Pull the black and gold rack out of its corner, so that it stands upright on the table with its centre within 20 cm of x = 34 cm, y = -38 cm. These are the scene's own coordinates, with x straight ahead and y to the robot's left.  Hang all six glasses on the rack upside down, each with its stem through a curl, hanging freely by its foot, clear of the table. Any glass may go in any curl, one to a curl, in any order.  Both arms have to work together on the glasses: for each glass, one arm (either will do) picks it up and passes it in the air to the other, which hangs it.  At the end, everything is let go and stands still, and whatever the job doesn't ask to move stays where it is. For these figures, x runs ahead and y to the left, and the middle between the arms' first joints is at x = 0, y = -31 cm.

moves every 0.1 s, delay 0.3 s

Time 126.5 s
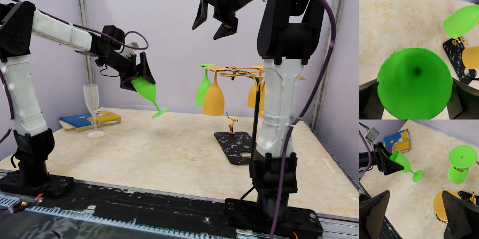C519 R520499464445537575582538542086 L469547484561547564579453460081

R494481505498509530500 L502468488491493470490
R495481506498509530500 L501468488491493470490
R496484508498509529500 L501467488491494470490
R497485509497510529500 L500466488491494470490
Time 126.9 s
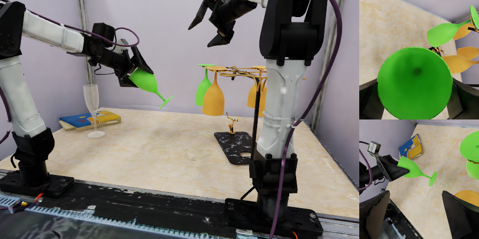C519 R517501466443532576573563528086 L468540482566536566567432470081

R498486510497510529500 L500465488492493470490
R499486509497511529500 L500462485491493471490
R500486509497512529500 L500459484491493471490
R501485509498512527500 L502454482492492472490
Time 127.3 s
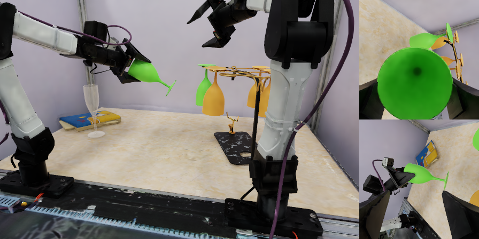C519 R515500466443522579556581518086 L467532479568524570549415481081

R500485509498511526500 L504454479492492474490
R500486508499509522500 L505462480492494479490
R500488508500509520500 L504465481492494482490
R501490507500508517500 L503467485493494486490
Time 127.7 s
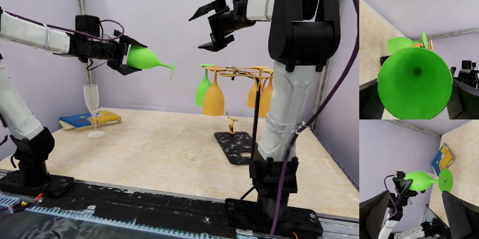C519 R515500466446514583535594506086 L467519475567511573527404489081

R501491507500507515500 L504468485493495489490
R502491506501507513500 L503468485495496490490
R502492506501506510500 L500474489496496492490
R501494505501505508500 L500482490496496494490
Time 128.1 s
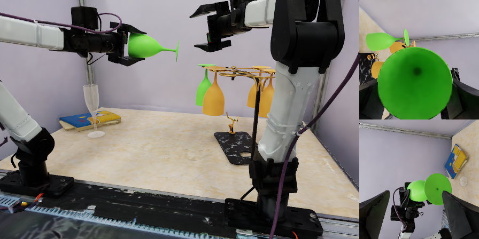C519 R514498467450509586517598500086 L469510470566504575512401495081

R502494505502504507500 L501486492496497496490
R502495504502504506500 L502486492496498497490
R502497504502504505500 L501486491497498497490
R501496504502503505500 L500485491497499497490
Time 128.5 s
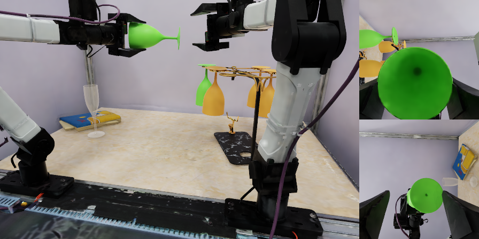C519 R514497468453506588508600497086 L470503467564501577506400497081

R501496503502503504500 L500487491497499497490
R501497503502503504500 L500487491498499497490
R501498503502503503500 L501488492498499497490
R501498503502503503500 L500491493
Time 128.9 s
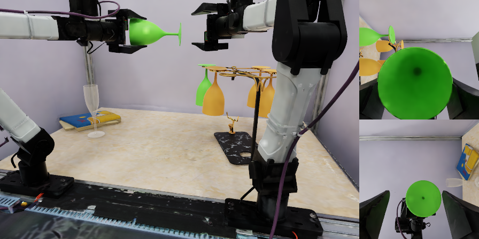C519 R514497468454505589503600496086 L471500465563502578504400499081

R502497504503502502500 L499492495
R502498504503502501500 L499494495
R502498503503502500500 L499494495
R501499502 L500493495
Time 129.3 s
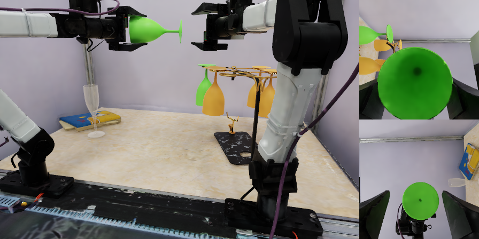C519 R514497468455504589501600495086 L471498464562502578503400500081

L500493495
L500495497
hold
hold
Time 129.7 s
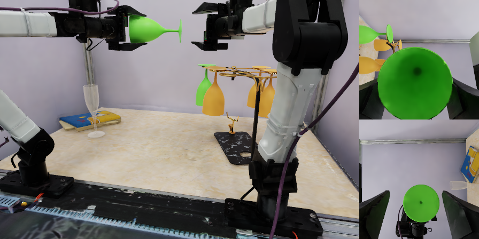C519 R515496469457502590500600498086 L471498464562502579502400501081

L501502501
L501502501
hold
hold
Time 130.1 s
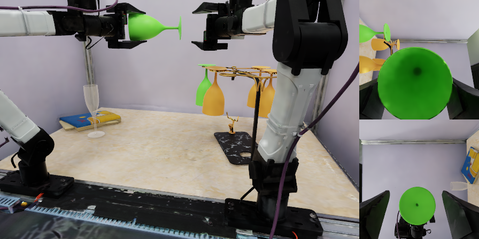C519 R515496469457501590500600499086 L471496463562501579501400501081

R496502498499498500500
R492501497
R483501493499495500500
R476501490499493500500
R473502488499492500500
R476501489499493500500
R481502491499494500500
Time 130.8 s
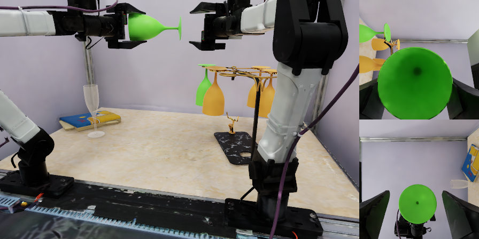C519 R511496468455501589500600499086 L471496463562501579501400501081

R485501493499496500500
R488502494499496500500
R491502496
R495502501
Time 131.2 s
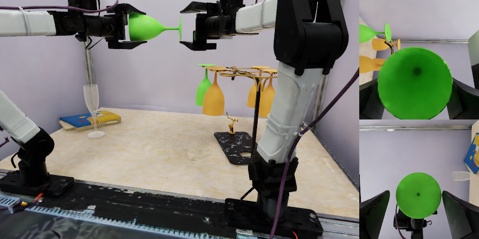C519 R504496465449501586500600499086 L471497463562502579501400501081

R497502505
R497502508
R497502509
R497502509
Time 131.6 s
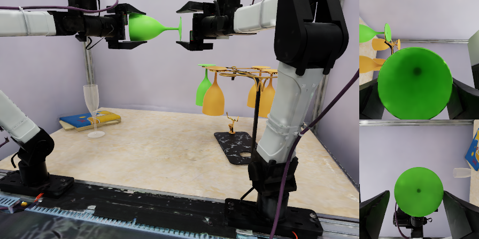C519 R501496463446501584500600498086 L471497463562502579501400501081

R498500508
R499498505500499500491
R500497502501499500491
R501497501500500500482
R501497501500500500482
R501497501501500500482
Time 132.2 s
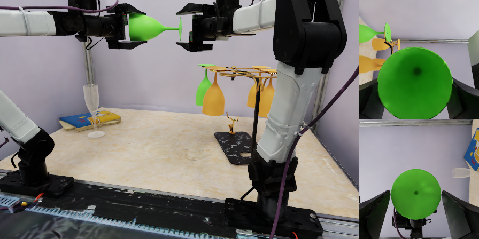C519 R501497464446502584500600498081 L471497463562502579501400501081

R501497501501500500482
R501497501500500500491
R501497501501500500491
R501497501501500500491
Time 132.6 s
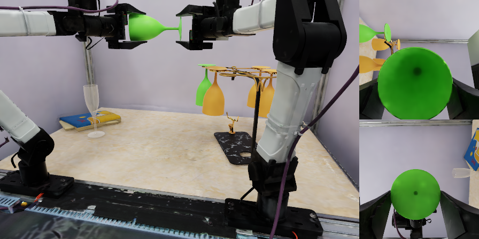C519 R501497464446502584500600498076 L471497463562502579501400501081

R501497501
R500498501
R500497501
R500498501
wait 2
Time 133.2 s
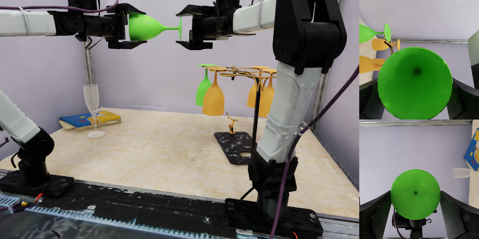C519 R501497464446502584500600498076 L471497463562501579501400501081

hold
hold
L500502500500500501514
L500502500500500500508
L500502500500500500507
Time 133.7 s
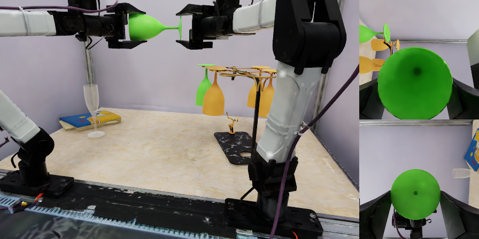C519 R501496464446502584500600498076 L471496463562501579501400500081

hold
hold
hold
R507499500 L493502499
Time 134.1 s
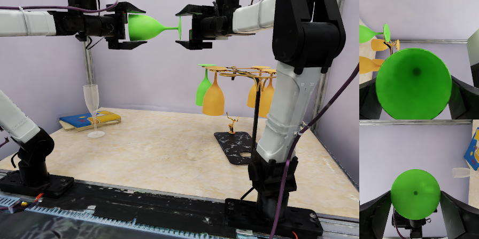C519 R500497464446502584500600498076 L471496463562501579501400500086

R513499500 L486502499
R519501497500499498490 L472505498499500502500
R522502493501499496490 L461509497499501504500
R518502490501498495490 L462512496499502506500
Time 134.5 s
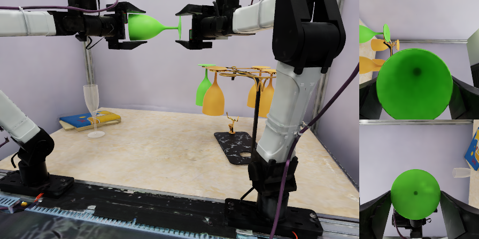C519 R501496465445501584500600498076 L470496463561501579501400500086

R513505482502496492490 L466522493498503511500
R509507476502494489490 L472533491498505515500
R507510471502493487490 L472545492496506520500
R505512475501494489490 L480542494495506517500
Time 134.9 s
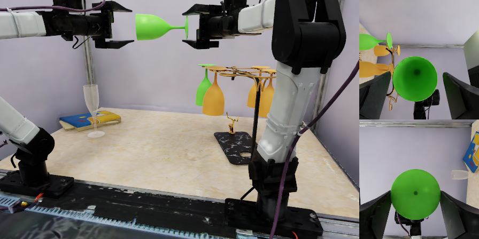C519 R507496465445501584502600500076 L458495465558499582501400498086

R506515474501494488490 L480541493495506518500
R506520474500493486490 L479541491496506519500
R508524471500493484490 L472546491496506521500
R506522476499494487490 L477538492496505517500
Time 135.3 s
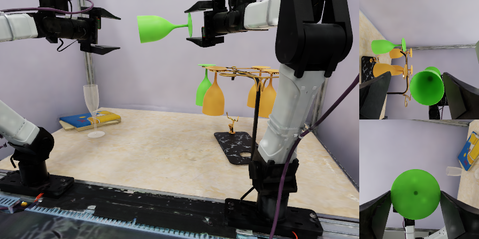C519 R508494460441501581510599507076 L448501465557506582514401498086

R506522473499493486490 L479539491496506518500
R506523471500492484490 L479541491496507519500
R507524471499492484490 L477541492496506520500
R509523466501491481490 L473544495496506523500
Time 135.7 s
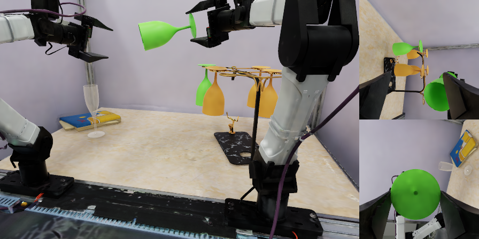C519 R510495454437504578521597512076 L439509465555516582529404499086

R509521461503489479490 L474546496495507526500
R507516467502491483490 L482536495496507520500
R507513464504490482490 L483533497496507522500
R508514462504489480490 L483528499498507523500
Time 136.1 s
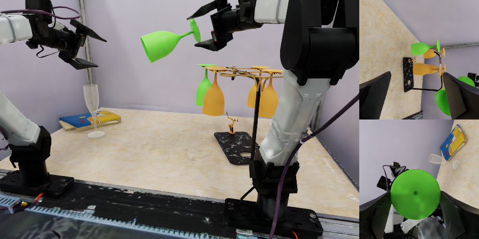C519 R512499448433512573534593516076 L431517464552526582546411499086

R510516457505488477490 L480527502499506527500
R511517454505487476490 L478525505500505530500
R511519451505486475490 L480523507500505531500
R511522450504486475490 L480521509500504532500
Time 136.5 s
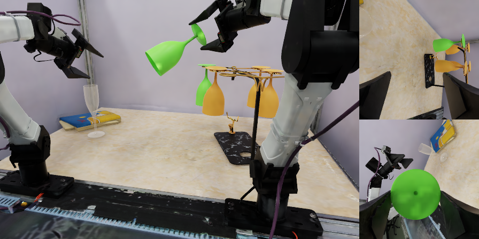C519 R514501440430519569548584525076 L425528466548539578563423500086

R511523450503486475490 L482521509500504533500
R511524450503485475490 L483521509500504533500
R512524449503485475490 L482520509500503533500
R513524449503485475490 L480519511500503533500
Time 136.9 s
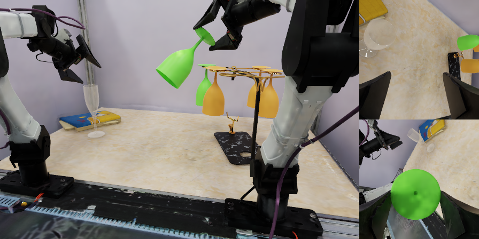C519 R517503431429530564563568538076 L420535469539550577582442496086

R515525449504486475490 L479519511500502533500
R518525451504487475490 L479517512500502533500
R523526456506489475490 L480514511500502529500
R527527461507490475490 L482511511500501526500
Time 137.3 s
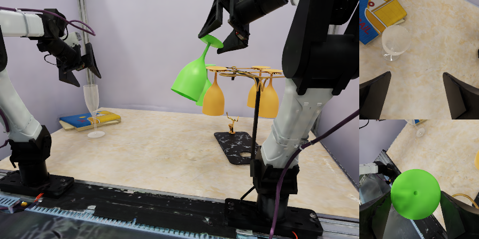C519 R520506420429541558570549552076 L417542473527559576594468492086

R530527472508492478490 L485505508501500518500
R529525480508493482490 L490499506502500512500
R524524486506494487490 L493496503502500507500
R515523488503493491490 L495497502501500504500
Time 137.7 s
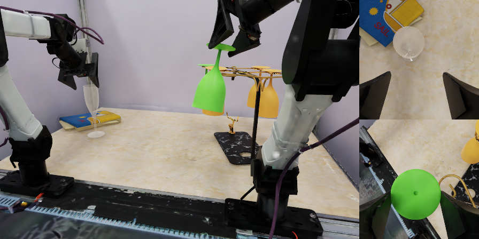C519 R526510411435550557574525562076 L413547475513565575599492489086

R507521489500492496490 L497497501501500503500
R503517489500493499490 L498497501
R501515490499494501490 L499497501
R500515491498495502490 L500497501
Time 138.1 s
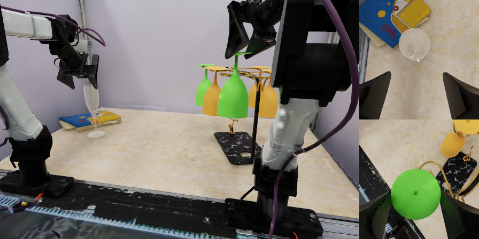C519 R536514410444553563576505564076 L412548476509565575599499489086

R498513491498495503490 L500497501
R498513491497495504490 L501497501
R497513491496496504490 L501498501
R494513490495496505490
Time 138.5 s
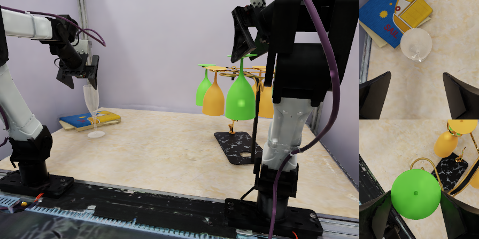C519 R540515411445553565575497566076 L411547476508565575599500489086

R492513489493496506490
R491513489493497506490
R491512489492497507490
R491512489492497507490
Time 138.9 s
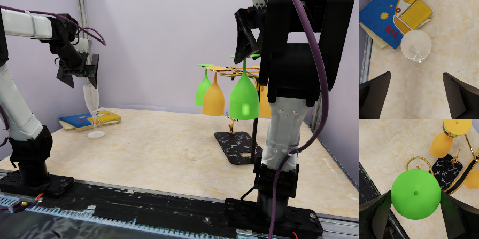C519 R541515412445551566574493567076 L411547477508565576599501489086

R491512489492497507490
R492511490493498506490
R494508492494499504490
R496504495497500503490
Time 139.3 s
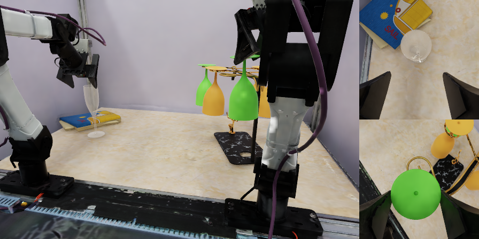C519 R541516411444551565573494568076 L411547477508565576599501489086

R498501497
hold
hold
hold
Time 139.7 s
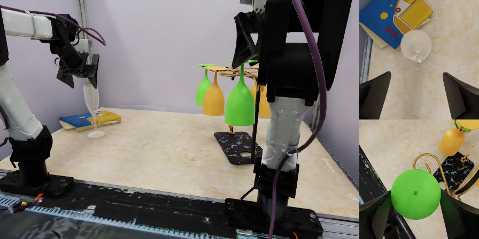C519 R539519409441552561572501569076 L411547477508565576599501489086

hold
hold
hold
hold
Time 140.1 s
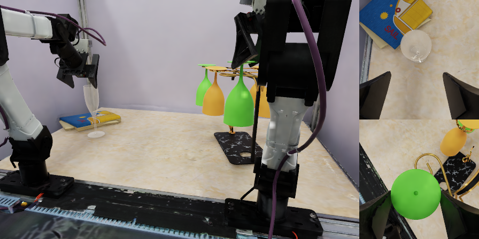C519 R539519409440552561572502569076 L411547477508565576599501489086

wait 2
R503500506
R505500510
R509501520
R513501529
R512499532
R510497531
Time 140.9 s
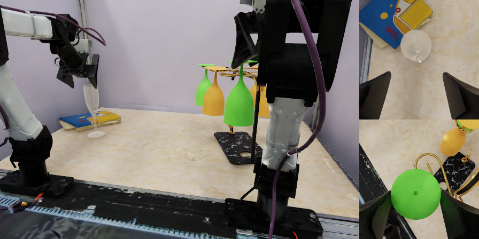C519 R539519409440552561572502569076 L411547477508565576599501489086

R504494528504499498490
R499490524505499497490
R492490521505499496490
R490491521503500496490
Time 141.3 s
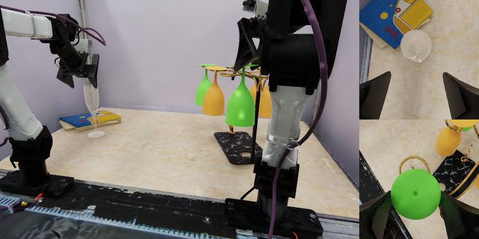C519 R543522417440553560573507568076 L411547477508565576599501489086

R489493519503502496490
R489494519502503496490
R486495517502502498490
R485496514502502498490
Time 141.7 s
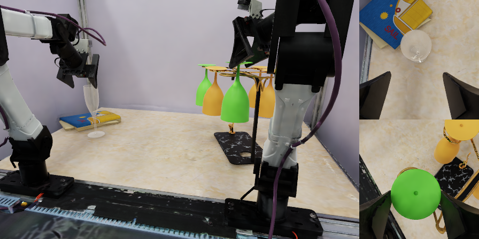C519 R540520422438552559571505570076 L411547477508565576599501489086

R484499511501503499490 L500503503500500500491
R485502508501503498490 L500505506500500500491
R491507506501504498490 L500513516500500500488
R496510505502504498490 L501518524500500500494
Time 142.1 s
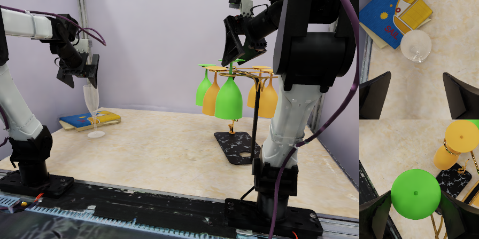C519 R536519425438552559570503571076 L411547477508565576599501489086

R501514505503504498490 L501522529
R502515507504503497490 L500523529
R502512507505502497490 L500519526
R502509508506502496490 L499518523503500500500
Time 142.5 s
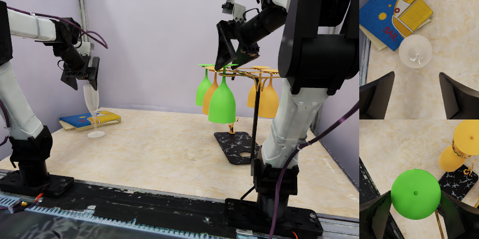C519 R531523425438553558571506570076 L412551481508566574599501489074

R502504507505501496490 L498516518
R502503507503501496490 L498515515
R502503506501501497514 L498513508
R502504506501501496512 L498511503
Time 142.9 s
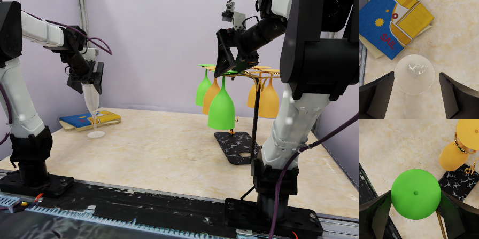C519 R531527425438552560572505570076 L413556489508566575599501489074

R502503506501501496511 L497509500
R502503506501501496500 L497509498
R502503506501501497500 L496510497
R502502505 L497510497
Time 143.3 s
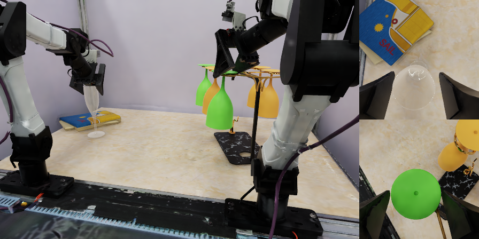C519 R531528426439551560572504570086 L413557492508564576599501489074

R502501503 L497509497
L498504499499500500491
L498501500500500500491
L498499500500500500482
